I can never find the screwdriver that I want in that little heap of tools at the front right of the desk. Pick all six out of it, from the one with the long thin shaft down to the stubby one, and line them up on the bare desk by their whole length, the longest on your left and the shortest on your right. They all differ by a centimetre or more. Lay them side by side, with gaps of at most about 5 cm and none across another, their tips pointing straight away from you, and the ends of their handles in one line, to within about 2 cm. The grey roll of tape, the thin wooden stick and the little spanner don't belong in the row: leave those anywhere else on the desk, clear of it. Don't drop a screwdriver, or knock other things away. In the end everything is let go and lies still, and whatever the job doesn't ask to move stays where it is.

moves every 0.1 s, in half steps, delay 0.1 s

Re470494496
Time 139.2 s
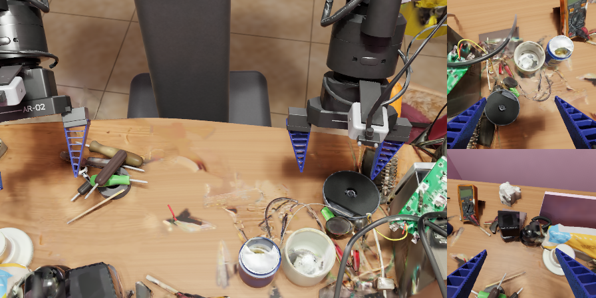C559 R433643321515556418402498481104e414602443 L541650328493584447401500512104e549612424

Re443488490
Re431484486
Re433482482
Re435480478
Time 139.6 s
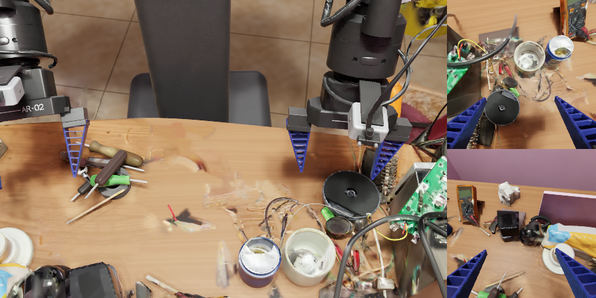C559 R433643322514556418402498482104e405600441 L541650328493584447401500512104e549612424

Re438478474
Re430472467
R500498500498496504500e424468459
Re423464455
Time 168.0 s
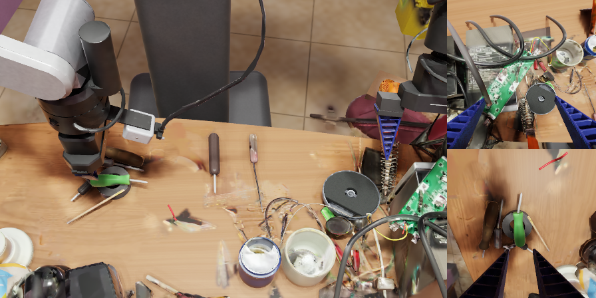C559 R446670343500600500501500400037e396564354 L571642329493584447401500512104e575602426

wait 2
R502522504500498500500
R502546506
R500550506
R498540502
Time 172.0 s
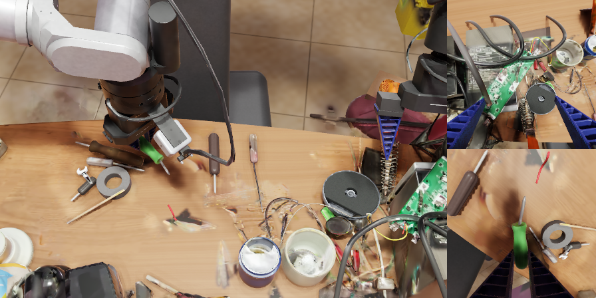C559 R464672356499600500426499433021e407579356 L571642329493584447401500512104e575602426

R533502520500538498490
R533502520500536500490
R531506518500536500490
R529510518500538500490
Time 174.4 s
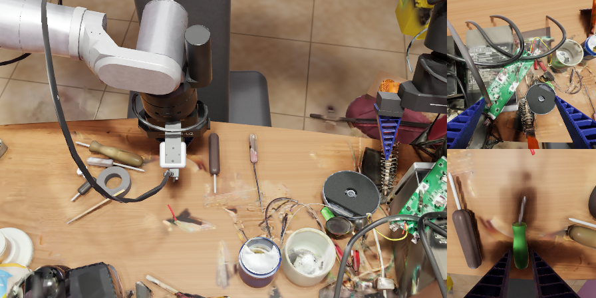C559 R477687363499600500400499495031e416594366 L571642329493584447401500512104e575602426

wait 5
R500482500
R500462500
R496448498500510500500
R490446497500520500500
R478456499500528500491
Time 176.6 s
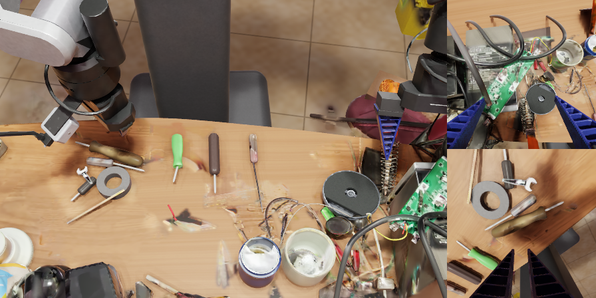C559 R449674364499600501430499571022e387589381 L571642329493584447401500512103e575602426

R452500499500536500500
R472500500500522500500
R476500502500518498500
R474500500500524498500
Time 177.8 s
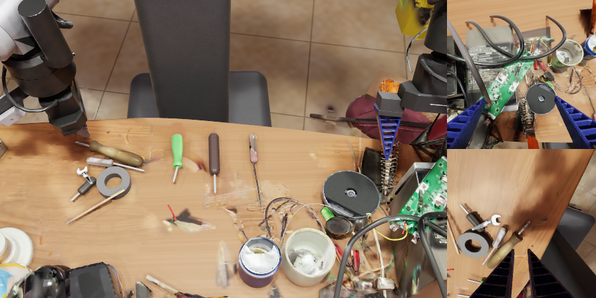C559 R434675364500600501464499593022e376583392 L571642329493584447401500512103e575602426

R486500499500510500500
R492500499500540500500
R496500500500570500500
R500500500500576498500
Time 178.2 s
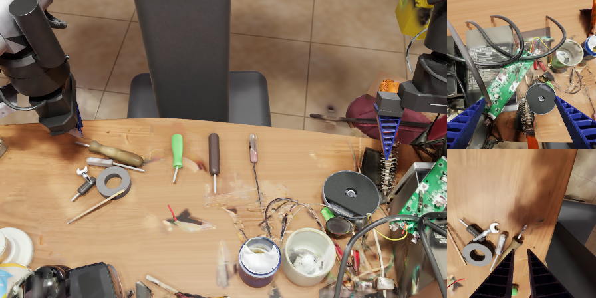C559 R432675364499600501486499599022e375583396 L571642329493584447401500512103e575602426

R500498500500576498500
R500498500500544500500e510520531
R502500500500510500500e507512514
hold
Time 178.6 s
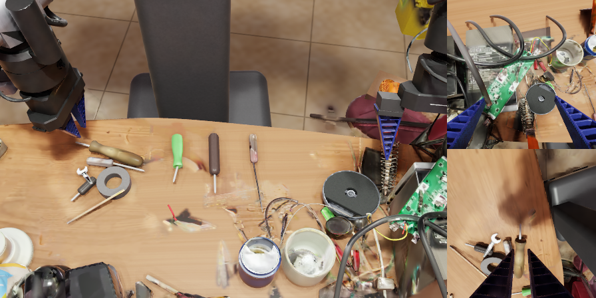C559 R432675365500600501526499597022e377586402 L571642329493584447401500512103e575602426

hold
hold
R498506500
R498510500
R500512502
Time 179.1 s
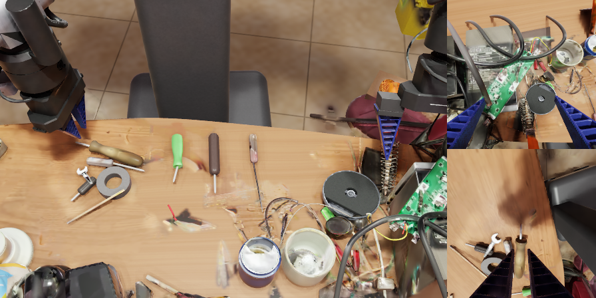C559 R432675364500600501526499596022e377587402 L571642329493584447401500512103e575602426

R500514502
R500514502500502500500
R498514502
R500514504
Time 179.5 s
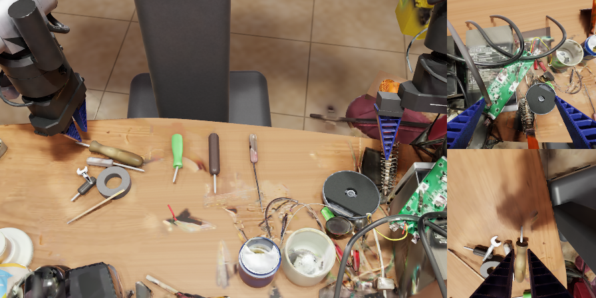C559 R432678364500600500527500596022e378588403 L571642329493584447401500512103e575602426

R500514502
R500514502
R498510502
R500510502
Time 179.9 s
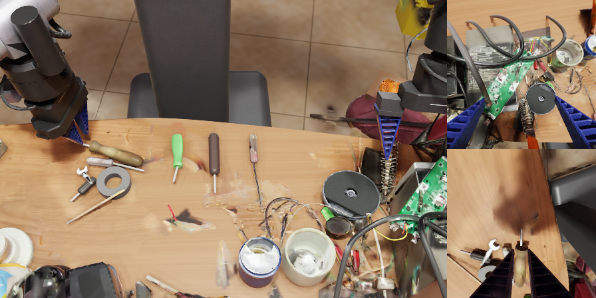C559 R431680364500600500527500596022e378589403 L571642329493584447401500512103e575602426

R500512502
R500514502
R500514502
R500514504
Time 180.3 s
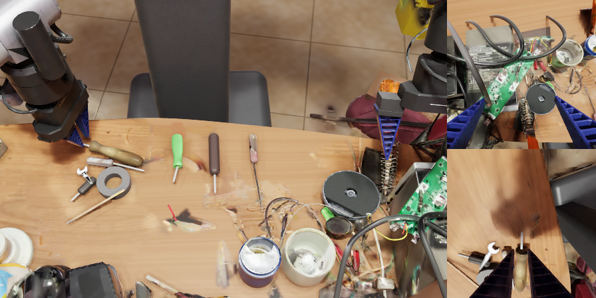C559 R431682364500600500527500596022e379589403 L571642329493584447401500512103e575602426

R500514504
R500514502
R500514502
R500514502
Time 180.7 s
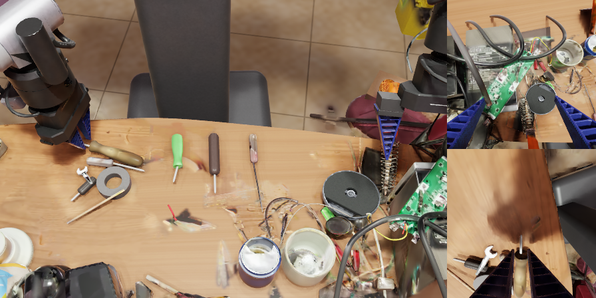C559 R431685364500600500527500596022e380590404 L571642329493584447401500512103e575602426

R500512502
R500512502
R500510502
R500506502
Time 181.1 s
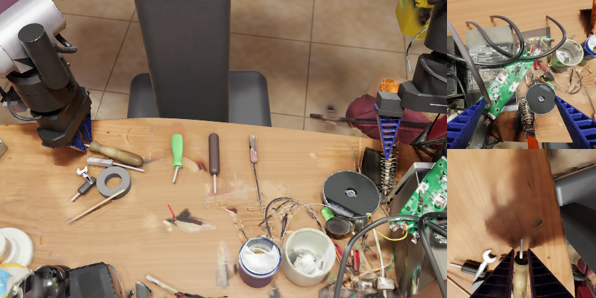C559 R431687364500600500527500596022e380591404 L571642329493584447401500512103e575602426

R500504502
R500504502
R500506502
R500506502
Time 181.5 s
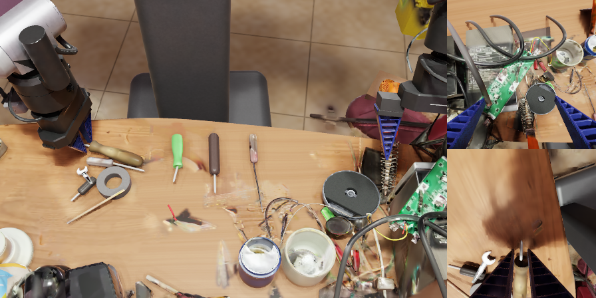C559 R431688364500600500527500596022e381591404 L571642329493584447401500512103e575602426

R502506502
R502504502
R500500500
hold
R500498500
hold
R500496502
R500494502
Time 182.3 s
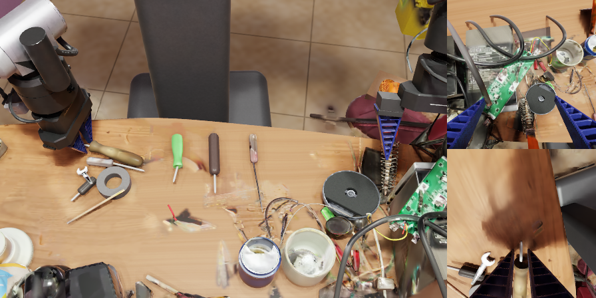C559 R431688364500600500527500596022e381591404 L571642329493584447401500512103e575602426

R500496500500500500478
R500498500500500500478
R498500500500500500490
R498500500
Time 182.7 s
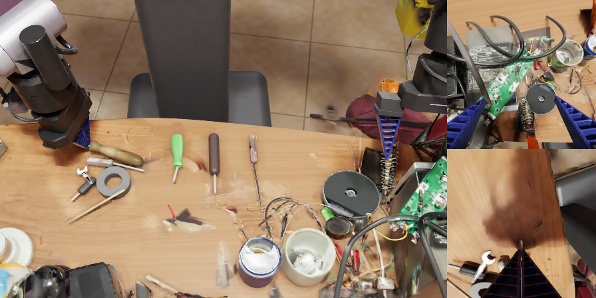C559 R431688364500600500527500596004e381591404 L571642329493584447401500512103e575602426

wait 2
R500490502
R500482500
R502472500
R502468500
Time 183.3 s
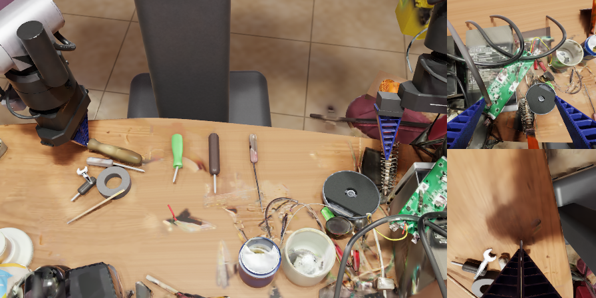C559 R431685365500600500527500596004e380590404 L571642329493584447401500512103e575602426

R502460498
R500452498
R500470496
R502490496
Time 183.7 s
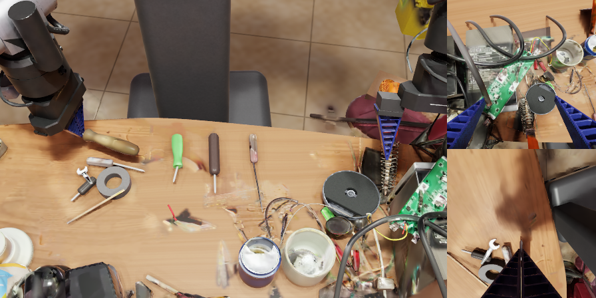C559 R431677365500600500527500596004e377587403 L571642329493584447401500512103e575602426

hold
hold
R500500500500464500497
R500500500500428500497
R498500498500418502497
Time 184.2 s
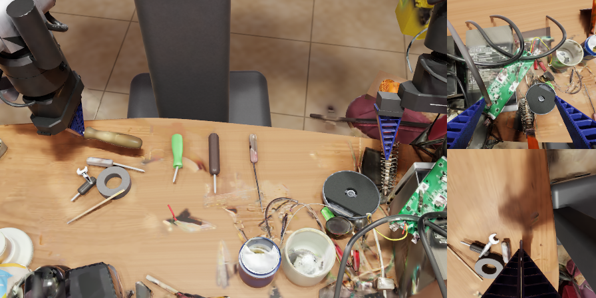C559 R431677365501600500508500600004e377586401 L571642329493584447401500512103e575602426

R500500500500418502497
R525500492500440500497
R549500483500462498497
R568498478500468496497
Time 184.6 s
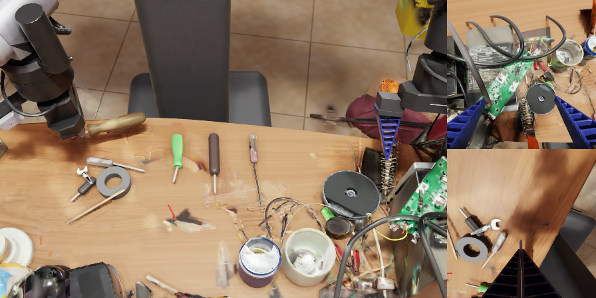C559 R435677363500600500460500591004e377584392 L571642329493584447401500512103e575602426

R568500478500468496497
R547500483500478496497
R545500485500478498497
R557500482498470498497
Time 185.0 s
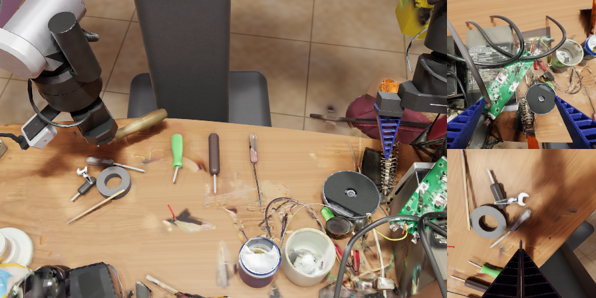C559 R446677359503600501442501582004e385588384 L571642329493584447401500512103e575602426

R549498485498478496497
R543500485500478498497
R557500482500470498497
R549498485498478498497e541514479
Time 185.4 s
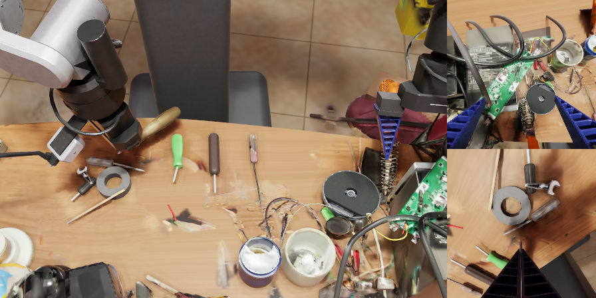C559 R457676356505600501428503569004e392591378 L571642329493584447401500512103e575602426

R543500485498478498497e539512480
R557500480498472498497
R549498483498480498497
R545500485498478498497
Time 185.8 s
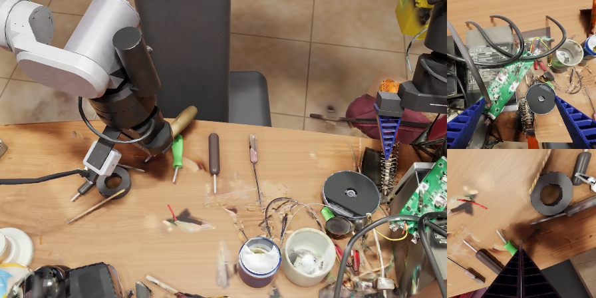C559 R468676352507600500417506555004e402593372 L571642329493584447401500512103e575602426

R555502482498470498497
R549498485498478496497
R545500483498478498497
R557502480498470498497
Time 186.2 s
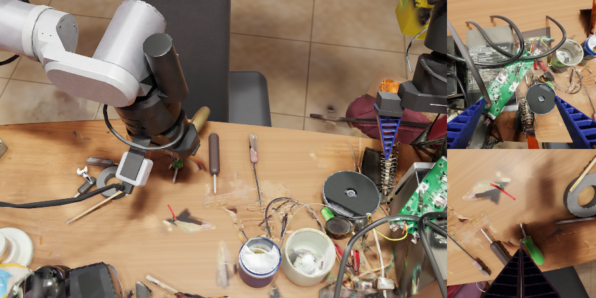C559 R478676349509600500409508540004e410593367 L571642329493584447401500512103e575602426

R549498485498480498497
R543500485498480498497
R555500482496470498497
R547498483496478498497
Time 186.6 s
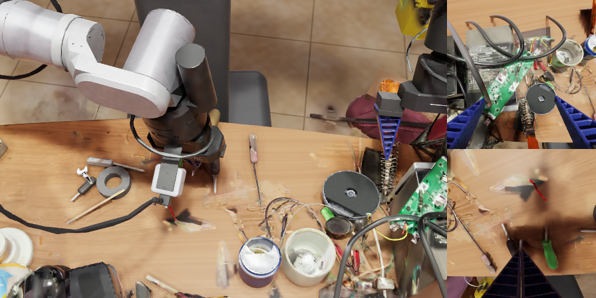C559 R489675346511599501403511522004e420592363 L571642329493584447401500512103e575602426

R545502483496480498497
R555504480496472498497
R547500485498478498497
R529516488498482498497
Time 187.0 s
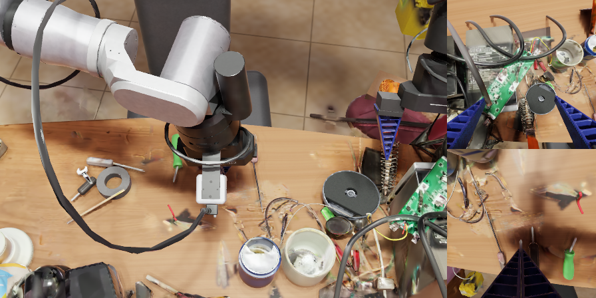C559 R500675342514599500401513504004e431590360 L571642329493584447401500512103e575602426

R525530490498482498497
R524530494498484500497
R510518495498490500497
R504518498
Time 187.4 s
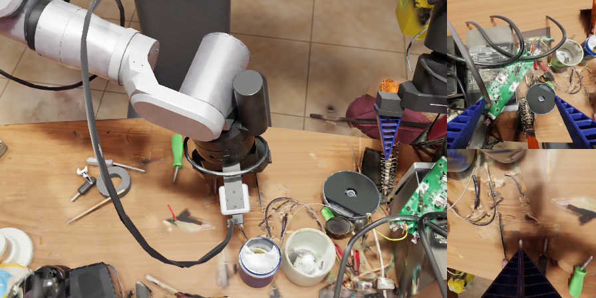C559 R505680340515599501402515491004e438589360 L571642329493584447401500512103e575602426

R500522500e508494497
R500522502e510492495
R496518498
R498512500
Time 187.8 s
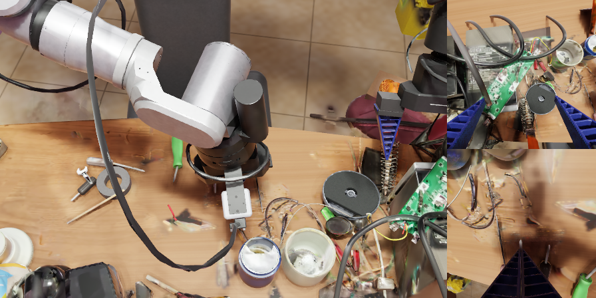C559 R506683340515599501402515491004e440589360 L571642329493584447401500512103e575602426

R500510502
R500512502
R500516502
R500514502
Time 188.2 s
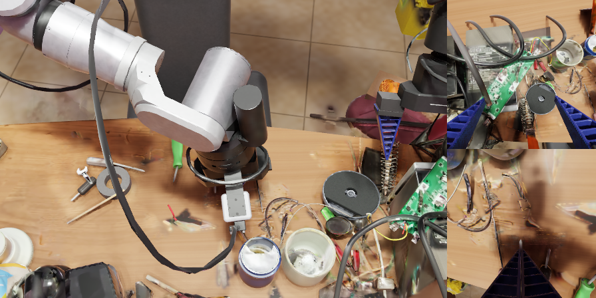C559 R506686340515599500402515491004e441589360 L571642329493584447401500512103e575602426

R498508502500500502514
R498504500500500502510e502492494
R500502500500500500507e500492494
hold
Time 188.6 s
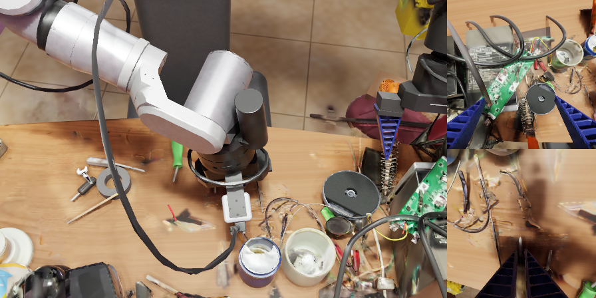C559 R506687340515599501402515491013e442589360 L571642329493584447401500512103e575602426

hold
hold
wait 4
R500480500
R500460500
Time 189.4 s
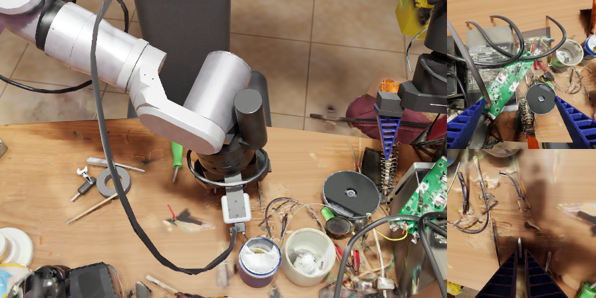C559 R505687340515599501401515491013e441588360 L571642329493584447401500512103e575602426

R492444499498490500500
R484438503496480502500
R461454508496470504519
R447472515496464504519
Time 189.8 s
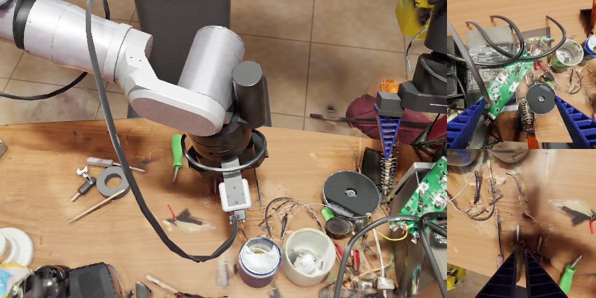C559 R502676341513599500403513481017e435585356 L571642329493584447401500512103e575602426

R433490516494464504511
R435496518496462504500
R433502518496462504500
R433502520496464504500
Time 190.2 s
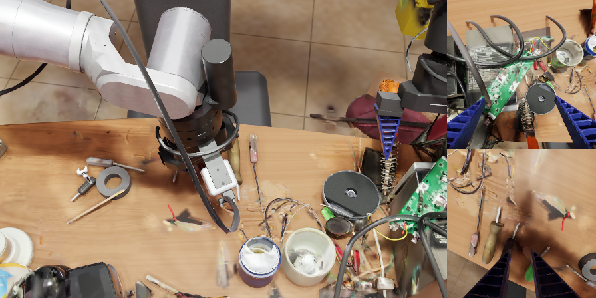C559 R489674344511599500411509455031e424582354 L571642329493584447401500512103e575602426

R433502518496464504500
R433500518498462504500
R433502518498462506500
R433502518496464506500
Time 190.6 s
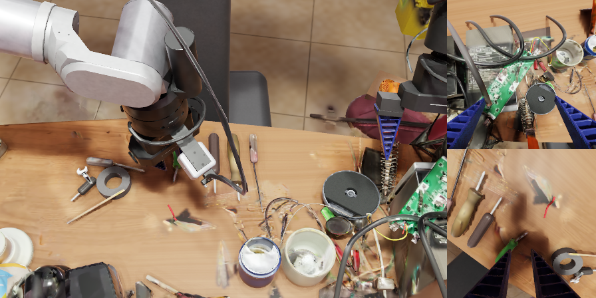C559 R473674348507600500428505430031e412578354 L571642329493584447401500512103e575602426

R433500516496464504500
R431500516498462504500
R433502516500462504500
R433500516498464504500
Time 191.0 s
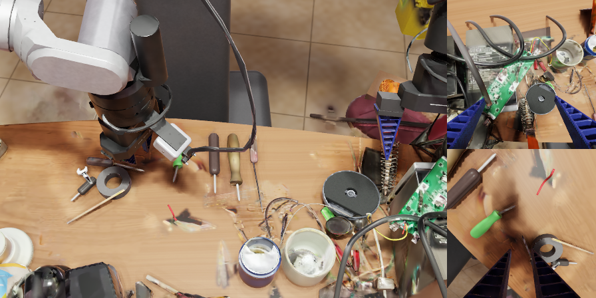C559 R461675351505600500447502415031e403575355 L571642329493584447401500512103e575602426

R459500509498480502500
R465500510500482502500
R461500510500476502500
R455500509500478504500
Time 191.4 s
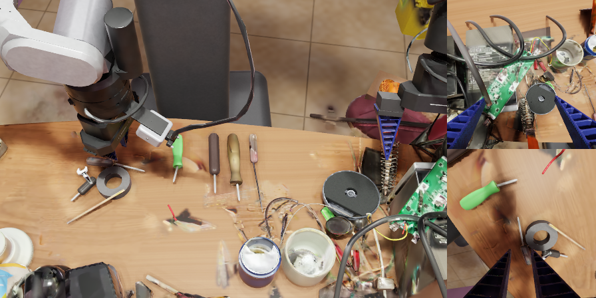C559 R452675353503600499463501407031e397571357 L571642329493584447401500512103e575602426

R478500505500488502500
R482500503498490502500e485502509
R480500503498488502500e483500511
R480500507500488502500
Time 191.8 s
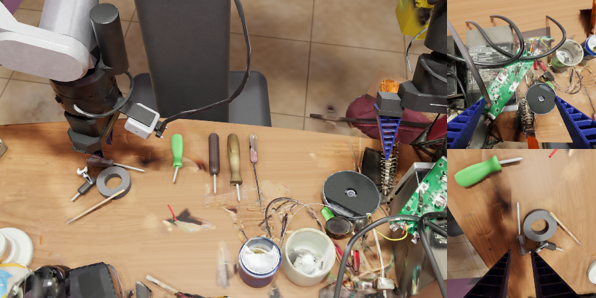C559 R446675354501600499473499404031e394570358 L571642329493584447401500512103e575602426

R484500503500490500500
R486500503500492500500
R486500501500494502500
R488500501500494502500
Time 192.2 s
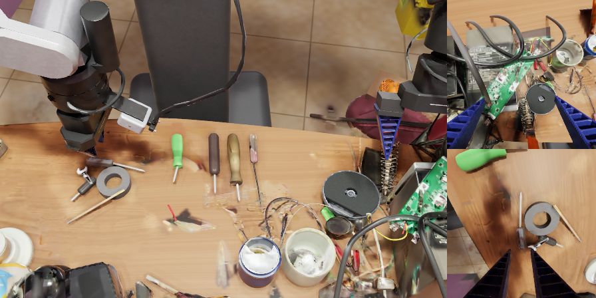C559 R443675355501600499480499402031e391569359 L571642329493584447401500512103e575602426

R488500501500492500500
R488500501500494500500
R492500499
hold
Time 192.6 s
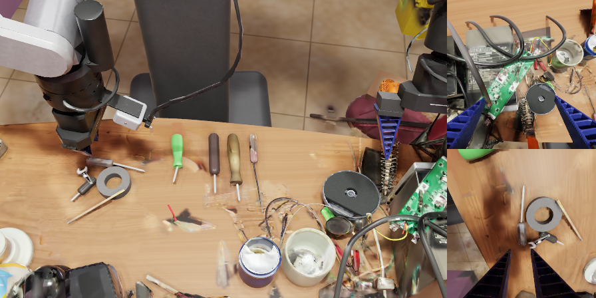C559 R440675356500600500484500401031e390568360 L571642329493584447401500512103e575602426

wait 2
R502524496498498500500
R506548494
R504550500
R500540498
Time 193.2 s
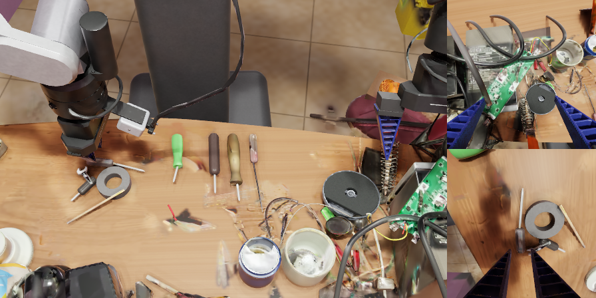C559 R441682355500600499485499401031e392571360 L571642329493584447401500512103e575602426

R498532500
R498526502
R500518502
R500514500
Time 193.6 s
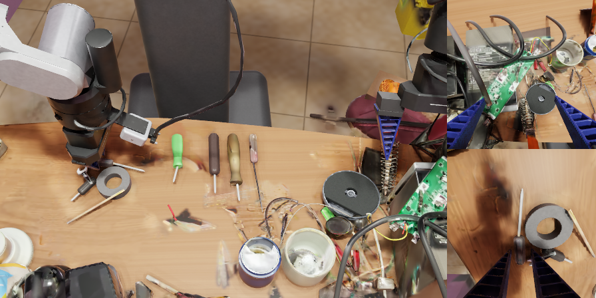C559 R441686355500600499485499401031e394574361 L571642329493584447401500512103e575602426

R500508500500498500468
R500504502500500502468
R502502502500500500482
R502502502500500500484
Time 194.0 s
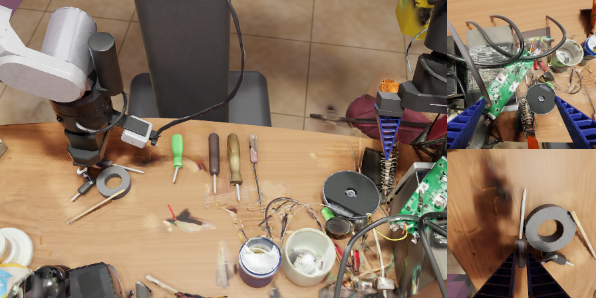C559 R441688355500600498485498401016e394575361 L571642329493584447401500512103e575602426

R500502502500500500484
R500502502500500500484
R500492502
R500484502
R500474500
R502468498
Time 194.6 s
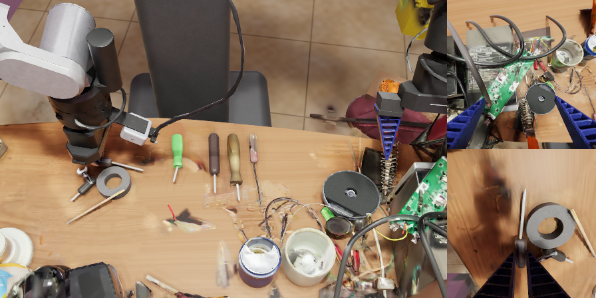C559 R441686355500600498485498401016e393574361 L571642329493584447401500512103e575602426

R504458498
R504452498
R504468498
R502488498
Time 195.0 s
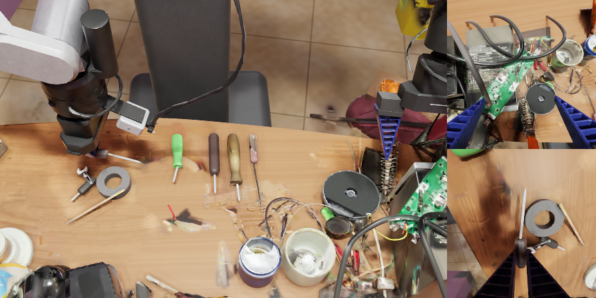C559 R441678355500600498485498401016e392570360 L571642329493584447401500512103e575602426

hold
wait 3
R520498503500516500490
R540498507500532500490
R552500509502536498490
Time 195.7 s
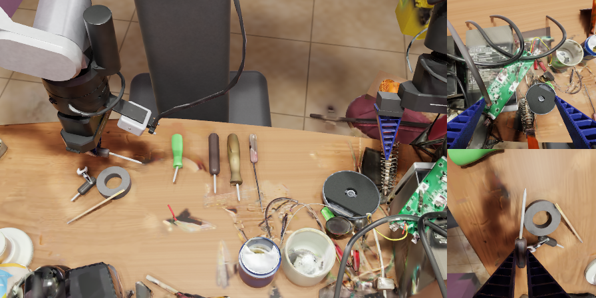C559 R445677356499600498474498404016e393571359 L571642329493584447401500512103e575602426

R546500509502536498490
R546500507500536500490
R546500509500536500490
R548498509500536498490
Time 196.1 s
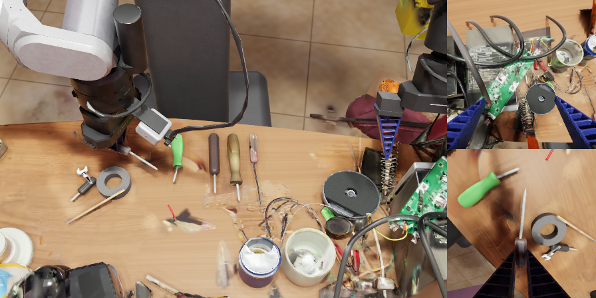C559 R453676357500600499452499412017e399576358 L571642329493584447401500512103e575602426

R546498509500536500490
R548500509502536500490
R548500509502538498490
R546500509500538500490
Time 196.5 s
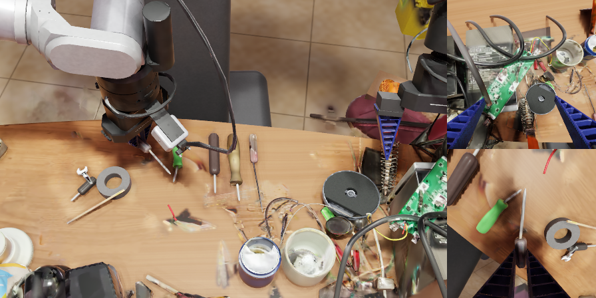C559 R462676359500600499430499429017e405581358 L571642329493584447401500512103e575602426

R548500509500536500490
R548500507500536498490
R546500507500536500490
R546498507500536500490
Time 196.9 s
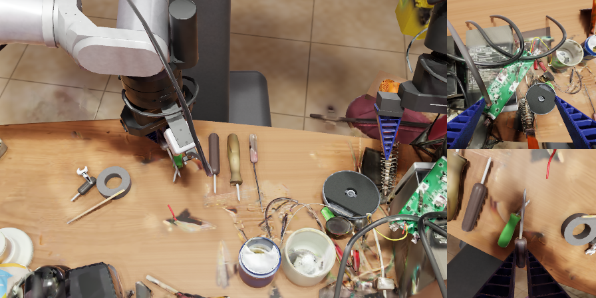C559 R472676360500600500413500451017e412586360 L571642329493584447401500512103e575602426

R548498507500536500490e535530518
R546504507500536500490e535530520
R545508511500538498490
R534522506500536500490
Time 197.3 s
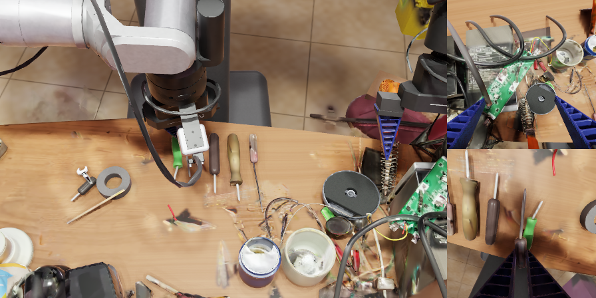C559 R481676362500600500403500476016e419591362 L571642329493584447401500512103e575602426

R526532506502532500490
R514526503500522500490
R506522500500508500490
R502522500
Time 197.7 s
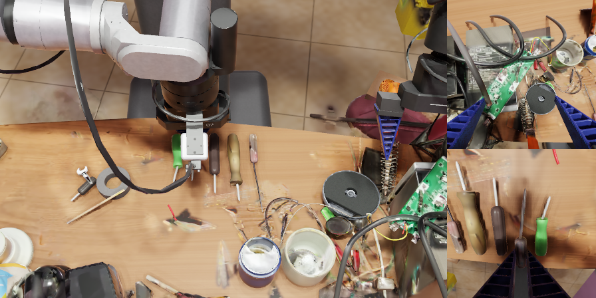C559 R486681363500600500400500495016e423595365 L571642329493584447401500512103e575602426

R500522502
R500518502
R502514502
R500512502
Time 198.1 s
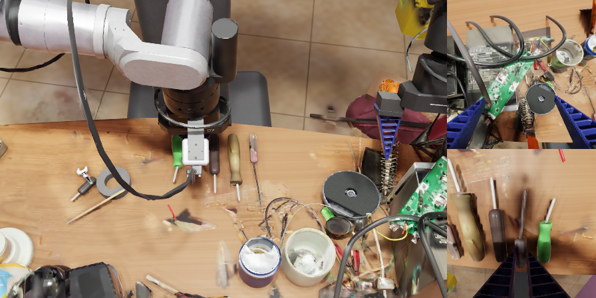C559 R486684363500600500400500495016e424596366 L571642329493584447401500512103e575602426

R500512502
R500514502
R500514502
R500510502500500500514
